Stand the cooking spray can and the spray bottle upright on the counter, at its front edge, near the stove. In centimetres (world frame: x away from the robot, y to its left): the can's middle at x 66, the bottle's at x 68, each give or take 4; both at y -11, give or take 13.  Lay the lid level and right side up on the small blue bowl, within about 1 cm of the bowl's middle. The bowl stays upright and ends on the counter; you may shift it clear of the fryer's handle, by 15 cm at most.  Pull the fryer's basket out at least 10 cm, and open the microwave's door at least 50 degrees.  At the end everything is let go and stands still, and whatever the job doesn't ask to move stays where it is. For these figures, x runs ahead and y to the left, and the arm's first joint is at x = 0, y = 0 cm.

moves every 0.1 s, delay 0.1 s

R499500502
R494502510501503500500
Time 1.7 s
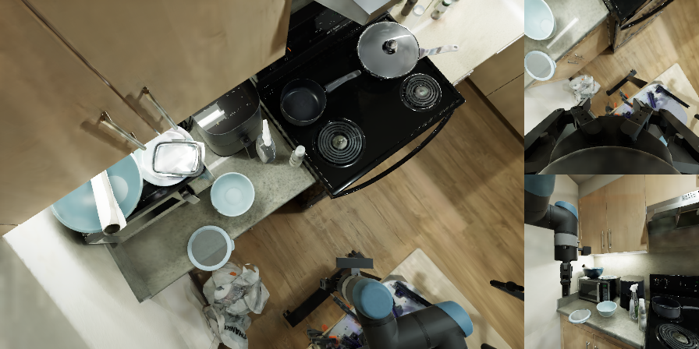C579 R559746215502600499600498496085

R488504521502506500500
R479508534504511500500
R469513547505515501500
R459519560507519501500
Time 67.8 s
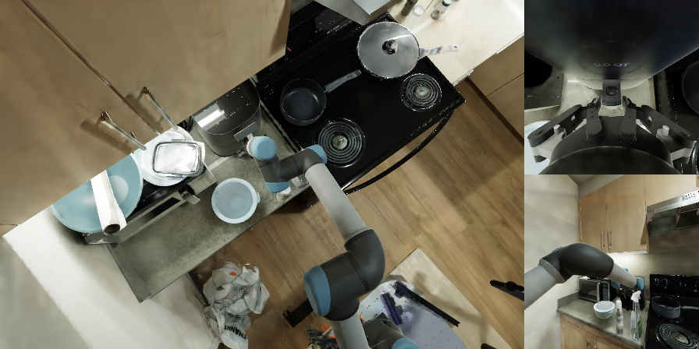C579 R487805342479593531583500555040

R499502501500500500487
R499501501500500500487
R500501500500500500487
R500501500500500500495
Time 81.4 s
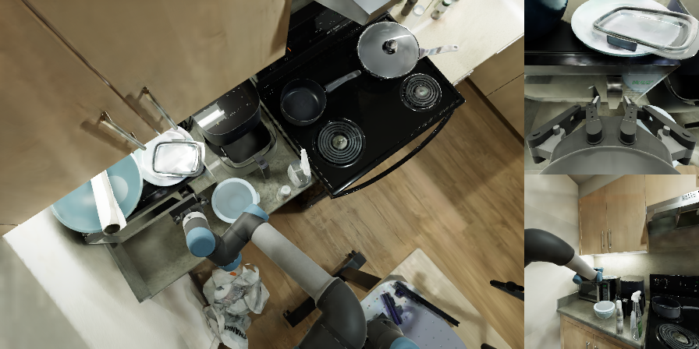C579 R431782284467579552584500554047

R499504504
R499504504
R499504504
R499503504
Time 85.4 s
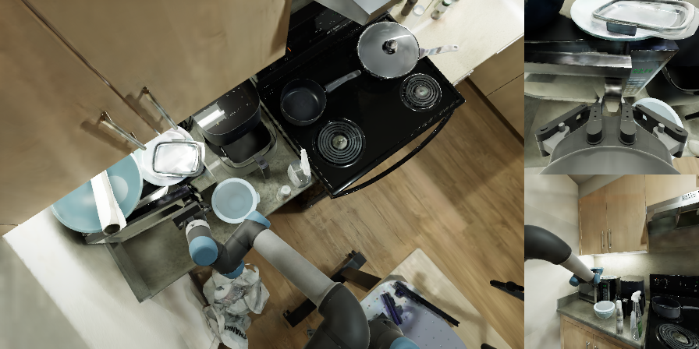C579 R434784277469578554587500550029

R510499476500503499490
R510499476500503499490
R509499476500503499490
R509499475500504499490
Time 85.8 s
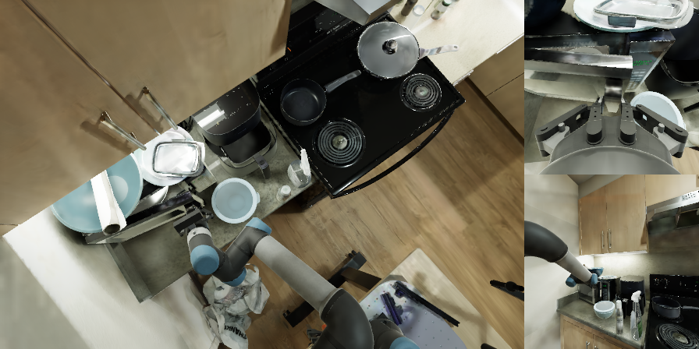C579 R436783271470578554588501548029

R508499475500504499490
R508499475500504499490
R508499475500504499490
R508499476500503499490
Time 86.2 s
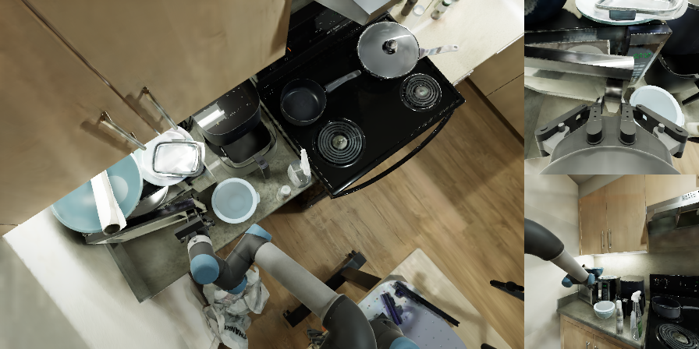C579 R437783266471578555589500545030

R507499475500503499490
R507499475500503499490
R506499475500503499490
R506499475500503499490
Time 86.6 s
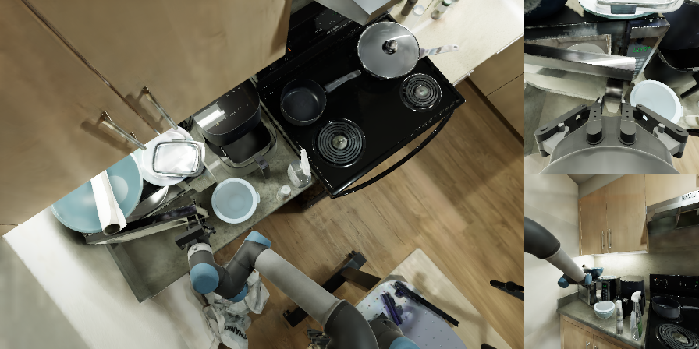C579 R438783260473578556590500543030

R505499474500504499490
R505499474500504499490
R505499474500504499490
R505499475500503499490
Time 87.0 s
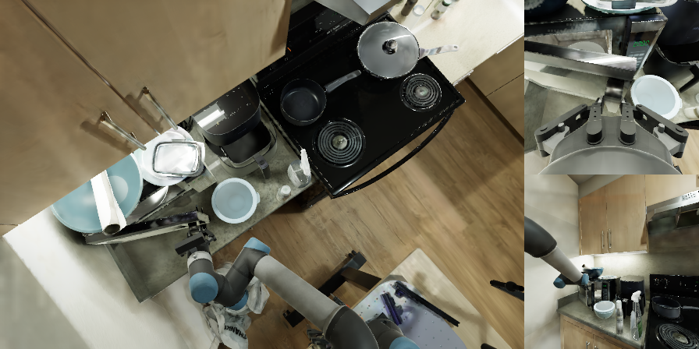C579 R438783254474578557591500541030

R504499474500503499490
R503499474500503499490
R502499474500503499490
R502499474500503499490
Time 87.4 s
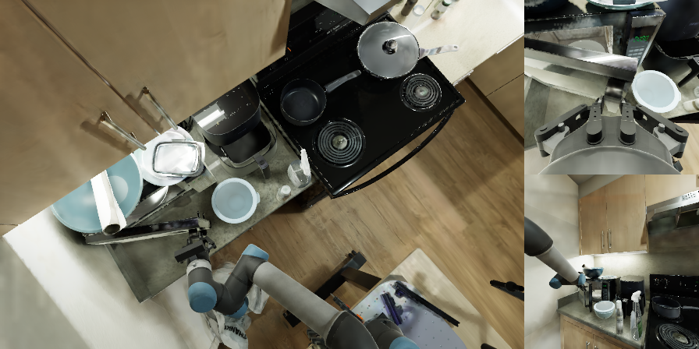C579 R439783249476578557592500538030

R502499474500503499490
R501499473500503499490
R501499473499503499490
R501499473499503500490
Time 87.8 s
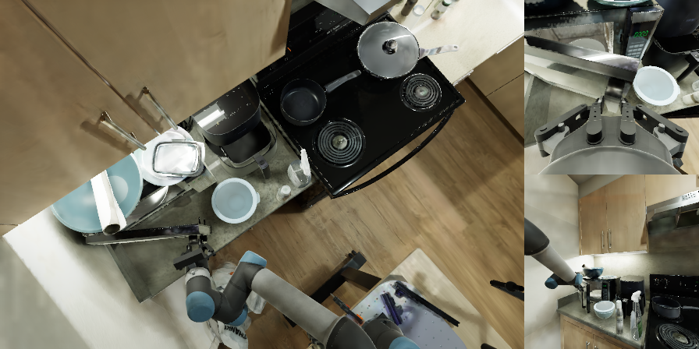C579 R438783243478578558593500536030

R500499473500503500490
R499499473500503500490
R498499473500503499490
R498499473500503499490
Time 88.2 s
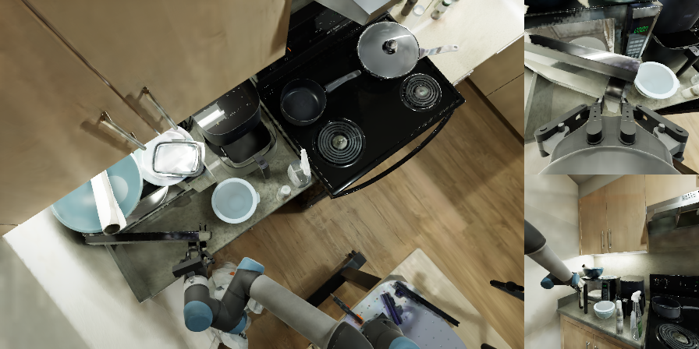C579 R438783237479578559594501533030

R497499473500503499490
R497499473500503499490
R497499472500503499490
R497499473500503499490
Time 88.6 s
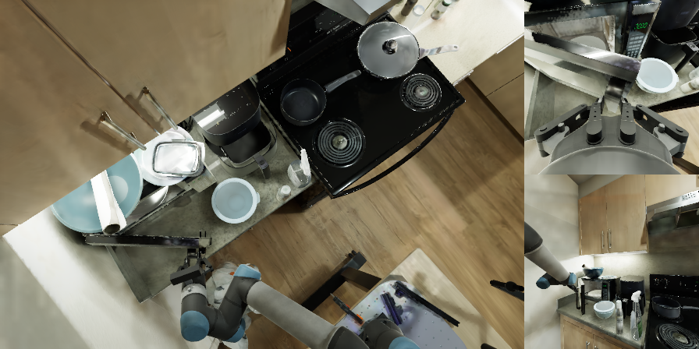C579 R437783231481578559595500531030

R496499473
R495499474499503500490
R494499474499503500490
R493499474500503500490
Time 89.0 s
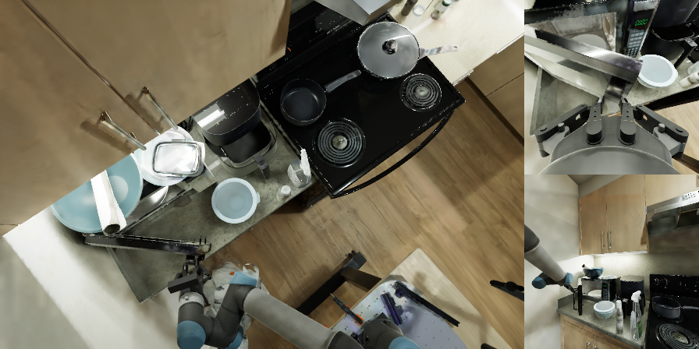C579 R436783226482578559596500528030

R493499474500503499490
R493499474500503499490
R492499474500503499490
R492499475
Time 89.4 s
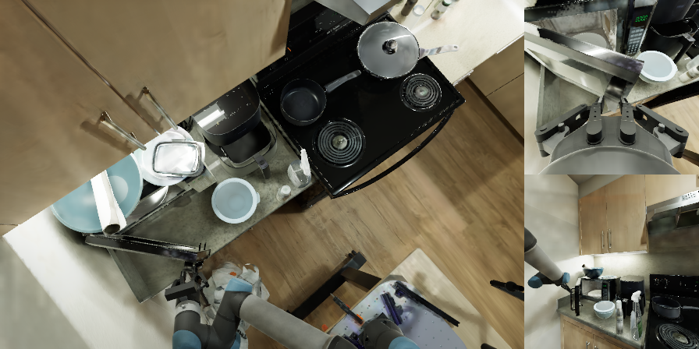C579 R434783220484579560597500525030

R494499480
R494499482500502500490
R494499483
R493499483
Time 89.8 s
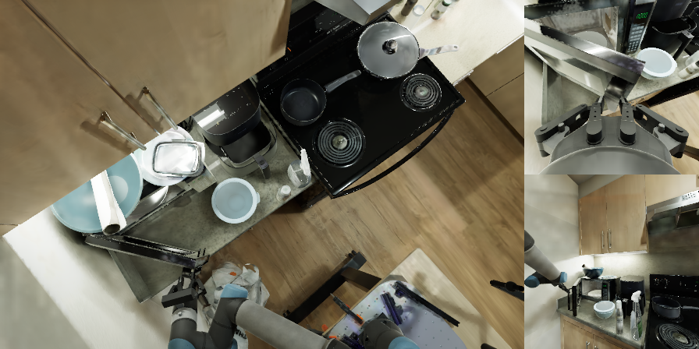C579 R432783216485579560597500524030

R493499484500502500490
R493499484
R493499485
R494499486500502500490
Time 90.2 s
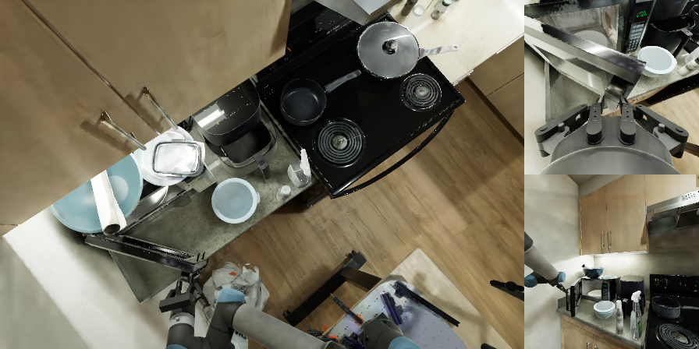C579 R431783212486579560598500522030

R494499488
R494499489
R495499490
R495499490
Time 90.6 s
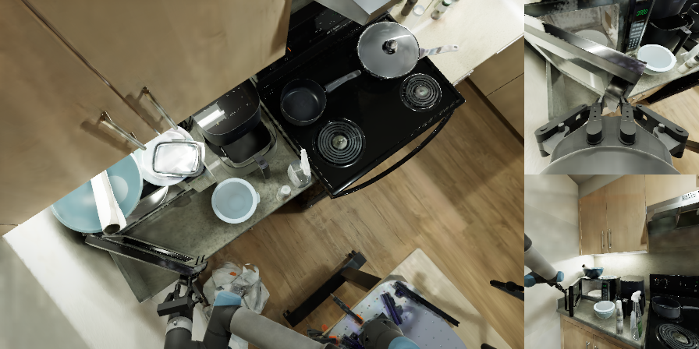C579 R430783210487579560598500521030

R495499491
R496499492500501500490
R496499493
R496499493
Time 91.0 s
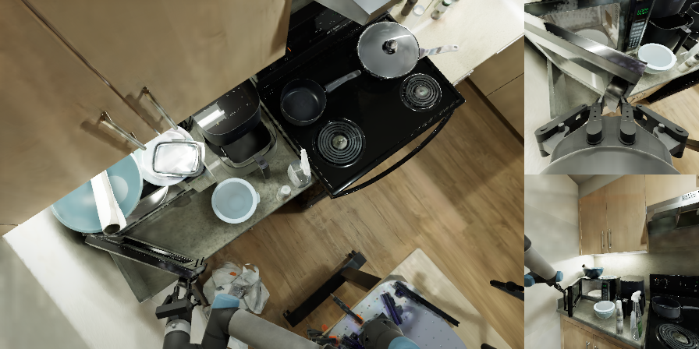C579 R429783208488579560598500520030

R497499494
R497499494
R497499495
R497499495
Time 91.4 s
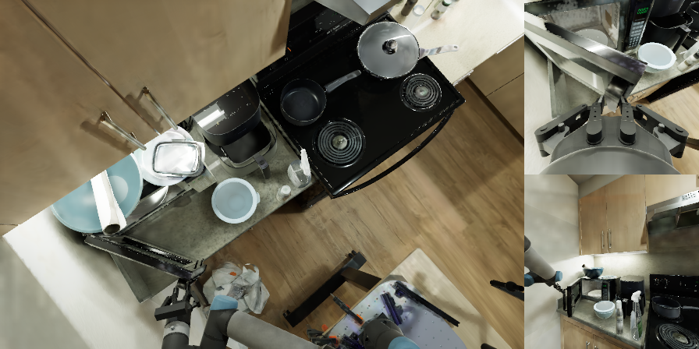C579 R428783207488579560598500520030

R497499495
R497499495
R497499495500501500490
R497499494
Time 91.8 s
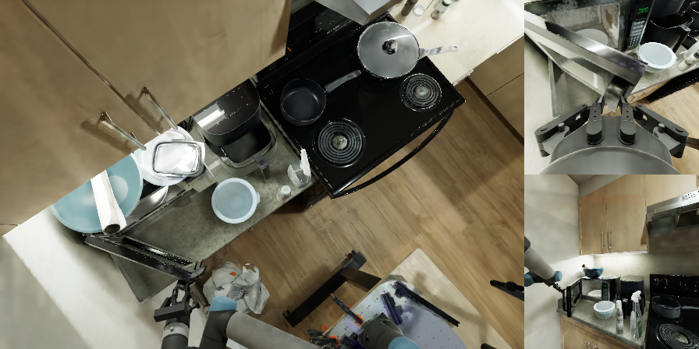C579 R428783206488579560598500519030

R497499494
R497499495
R498499496
R498499497
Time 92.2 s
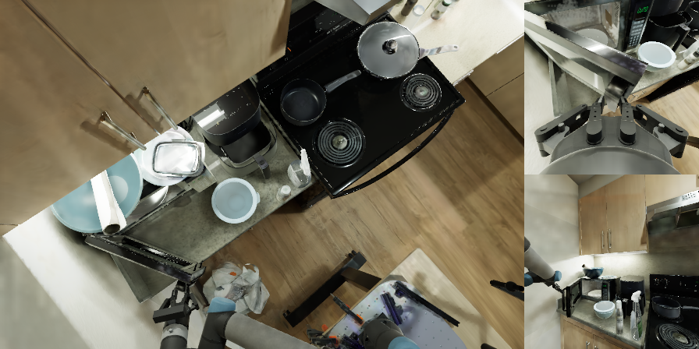C579 R427783205489579561598500519030

R499499498
R499499498
R499499498
R499499498
R499499498
R499499498
R499499498500500500514
R499499499500500500513
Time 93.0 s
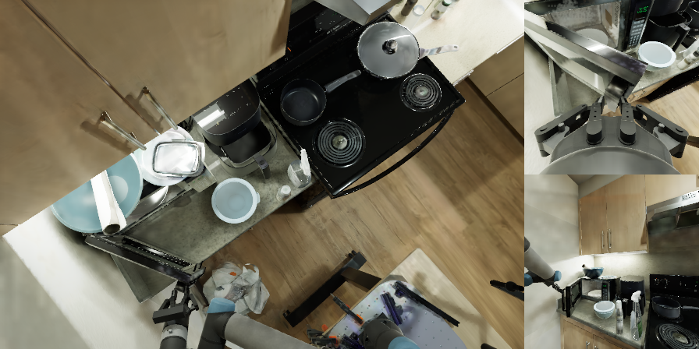C579 R427783205489579561598500518030

R499499499500500500513
R499499499500500500513
R499499499500500500513
hold
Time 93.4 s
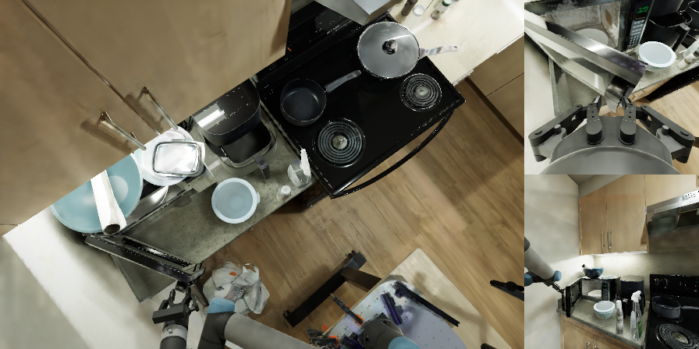C579 R427783205489579561598500518043

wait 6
R502493494
R503485488
R506470475
R508456463
